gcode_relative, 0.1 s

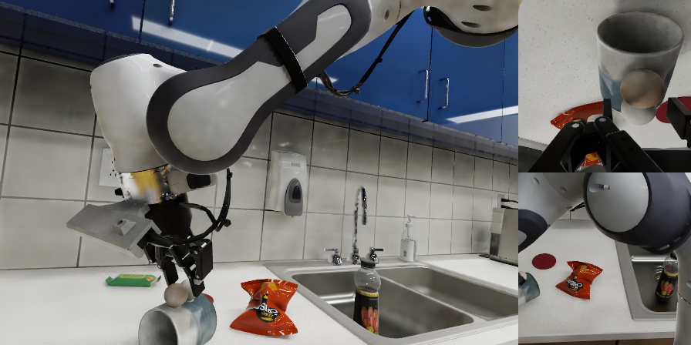R 479 357 120, 28 -35 -89, 79 61 1, 56. Camera 31 434 291, 92 -40 6, -40 -91 9

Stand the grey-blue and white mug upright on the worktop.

G91 G1 X0.5 Y-0.4 Z-0.6 A-3.2 B-2.5 C0.1 S55.8
